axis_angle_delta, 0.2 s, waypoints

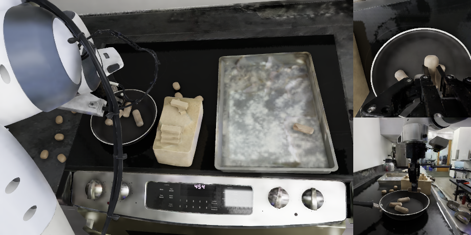R 544 197 96, 0 1 -100, 18 98 1, 15. Camera -4 -208 872, 56 22 -80, 14 -98 -17

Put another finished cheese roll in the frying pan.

position: 0.4 0.8 -4.5; rotation: -0.15 -0.06 0.99 6.7; gripper: 0.0
